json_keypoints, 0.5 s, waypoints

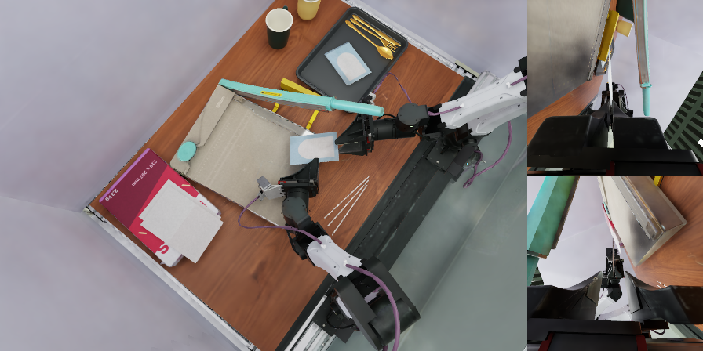R 274 -23 133, 75 60 -28, -38 5 -93, 46. L 302 69 126, 52 -82 -25, 37 -5 93, 1. Camera 268 330 954, 14 -18 -97, -78 -62 0
{"right": {"points": [183.5, -95.1, 166.2, 286.2, -25.0, 163.7, 261.5, -21.9, 102.6]}, "left": {"points": [239.5, 166.9, 155.2, 306.3, 68.6, 135.5, 298.5, 69.6, 115.6]}}

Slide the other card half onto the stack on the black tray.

{"right": {"points": [193.0, -86.5, 160.8, 293.9, -16.1, 155.6, 273.7, -13.0, 103.8]}, "left": {"points": [239.5, 166.9, 155.2, 306.1, 68.6, 134.9, 298.8, 69.6, 116.4]}}
